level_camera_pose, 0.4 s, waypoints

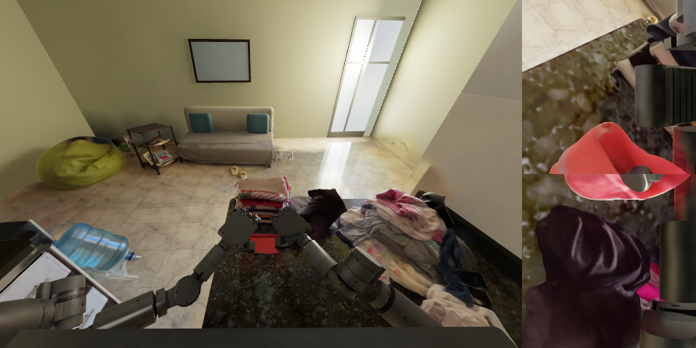R 97 584 433, 10 96 28, 6 27 -96, 0, tips -60 -82 122, -61 -97 121, -32 -87 82, -6 -90 64. L -61 581 435, -8 95 28, 15 -27 95, 0, tips -58 97 113, -56 112 111, -22 98 91, -11 105 33. Base. Camera 723, 0 56 83, 100 0 0
R524646358510596528506527404000t500500500i500500500m500500500r500500500 L485645359492595528515473595000t500500500i500500500m500500500r500500500 B500500500

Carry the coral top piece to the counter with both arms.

R523661340509596528506528404000 L484661340492595528515473595000
